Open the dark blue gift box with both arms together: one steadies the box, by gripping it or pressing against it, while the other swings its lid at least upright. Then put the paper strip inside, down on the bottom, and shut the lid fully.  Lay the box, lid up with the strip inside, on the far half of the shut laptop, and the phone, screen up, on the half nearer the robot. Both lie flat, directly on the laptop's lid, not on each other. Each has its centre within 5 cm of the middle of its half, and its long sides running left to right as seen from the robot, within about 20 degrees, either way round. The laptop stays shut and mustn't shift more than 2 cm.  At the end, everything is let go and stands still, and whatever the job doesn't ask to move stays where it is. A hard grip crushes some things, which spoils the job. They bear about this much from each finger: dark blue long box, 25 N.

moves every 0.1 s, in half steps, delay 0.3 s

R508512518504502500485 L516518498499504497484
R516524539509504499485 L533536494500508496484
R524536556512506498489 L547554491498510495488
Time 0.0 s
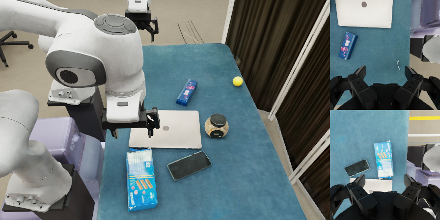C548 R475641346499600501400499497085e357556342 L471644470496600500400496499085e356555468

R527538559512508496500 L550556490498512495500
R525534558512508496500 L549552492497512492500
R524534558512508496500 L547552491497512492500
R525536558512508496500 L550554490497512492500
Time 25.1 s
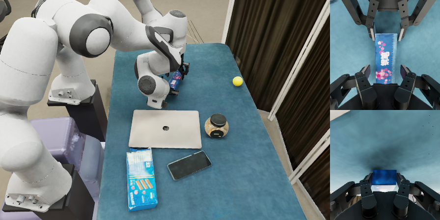C548 R503712468526571565407500537052e439580389 L509703484500600500407500536066e431558471

L502534501500502500500
R499476493 L504520500
R495452485 L504516500
R493434469499502502517 L503508499
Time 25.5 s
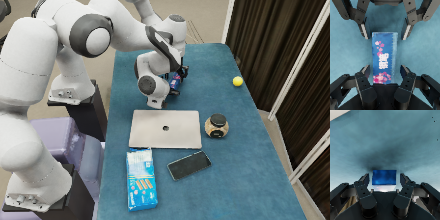C548 R502712468526571565407500537068e439578388 L509710484500600500407499536066e434560471

R491436459497504503517 L500504500
R494464467497504503514
R501488457492508508500 L500500500498500499484
R508504440490512513500 L501500498498500499484
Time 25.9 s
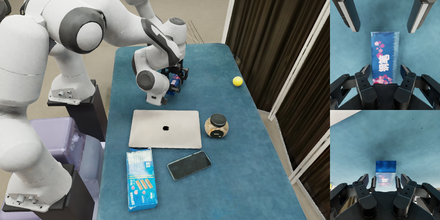C548 R502701463527572564408500539081e436573384 L509711484499600501407499536066e436562471

R513504423488514512500 L501500498498500499487
R509496454493508506500
R501500457491508507500
R505502448489512511500
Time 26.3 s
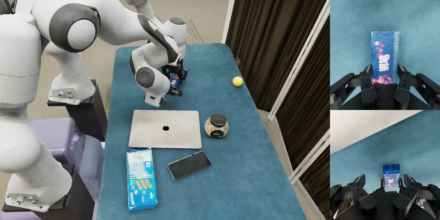C548 R505700452527577558411497546085e435569379 L509711484500600500407500536051e436562471

R515502424488514512500
R509498452494508508500
R503502456492508510500 L500490500
R504502450489514511500 L500480500
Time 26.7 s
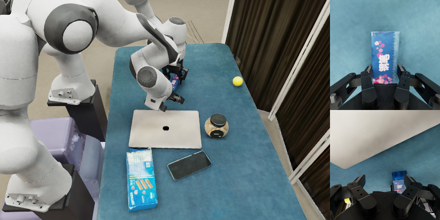C548 R507701440527582550416495554085e435567375 L509711484500600500407500536050e436562471

R510500424486516512500 L499472502
R507498451492508508500 L499482502
R506500455492508508500 L498474504
R507502447490512509500 L499462502
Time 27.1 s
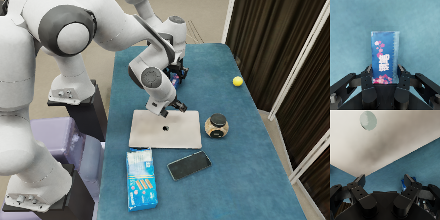C548 R509701429525587542421493561085e435565371 L509708484500600499407501536050e434560471

R511502422486516512500 L499444502
R505498452492510510500 L497462501
R506498459492508508500 L497480503
R509502447490512509500 L499486502
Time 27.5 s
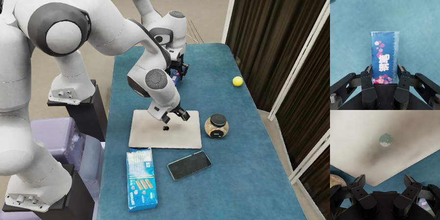C548 R511702417523591534427493568085e433563369 L510701484500600499407501537050e430558471

R511504422486514512500 L501476503
R506498450492510510500 L501480503
R506498459492510508500 L499492502
R508502449490512509500
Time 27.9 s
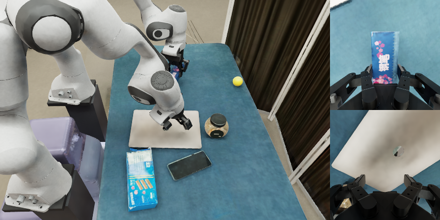C548 R513703405519595526434493574085e431561368 L509697484500600499407501537050e426556471

R512504425486514512500
R509500452492510510500
R508498460492510508500 L501500503
R508500449490512509500
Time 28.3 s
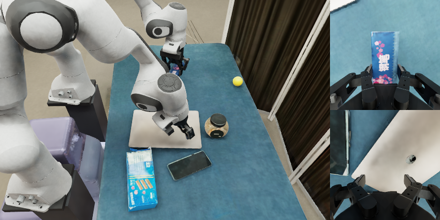C548 R515703394515597518441494580085e430561367 L509696484500600499407500537050e424555471

R513502423486514512500
R510500450492510508500
R509500467493508506500
R506504466492510508500
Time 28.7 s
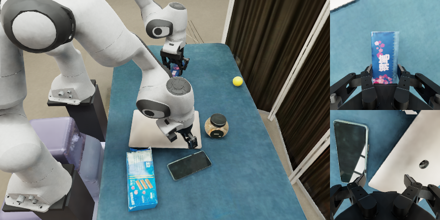C548 R516703384510599512447495585085e431561367 L509696484500600499407500536050e424555471

R510504450490510509500
R510498461493508506500
R506500474494506504500
R502502486497504503500
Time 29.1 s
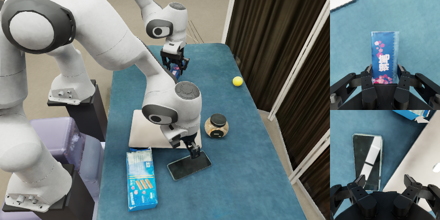C548 R518704375506600506453497588085e432561366 L509696484500600500407500536050e424555471

R504502486497504503500
R503500488
R504500484497502503500
R504500484497504503500
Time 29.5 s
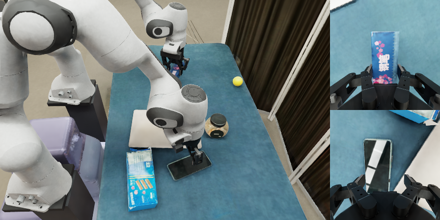C548 R519704370503600503457499590085e433562366 L509696484500600500407500536050e424555471

R504500484497504503500
R504500484497504503500
R501500492
hold
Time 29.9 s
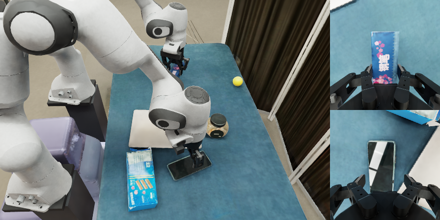C548 R520704366501600501459499591085e434562366 L509696484500600500407500536050e424555471

hold
hold
hold
R500520500
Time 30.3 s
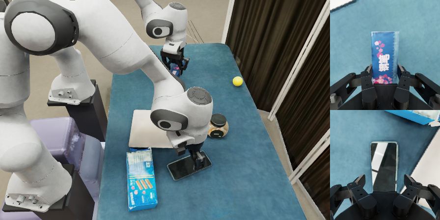C548 R520704365500600500460500592085e435563366 L509696484500600500407500536050e424555471

R500542500
R503556499 L502502479500496500500
R504554500 L505504457500492500500
R504530502 L507506431500490500500
R504516502 L509506428500490500500
